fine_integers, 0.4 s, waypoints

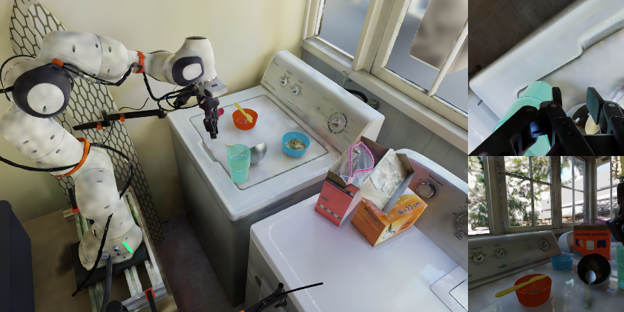R 430 79 164, 2 -22 -97, 57 81 -17, 33. Camera 90 -729 899, 33 63 -70, 89 -46 0
42997,7929,16412,8964,29026,-3165,3289

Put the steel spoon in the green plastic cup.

52510,15168,5700,15817,24764,-1373,3351
